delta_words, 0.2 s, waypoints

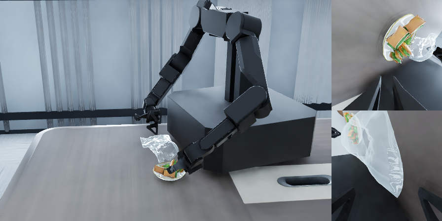R -46 834 2010, 33 53 -78, -20 85 49, 97. L 86 794 1486, -14 70 70, -50 -66 57, 17. Camera 906, 0 34 94, 100 0 0

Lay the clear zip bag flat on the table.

R left 15 up 55 away 24 tipleft 1 open 1 L right 1 tipnear 1 open 1
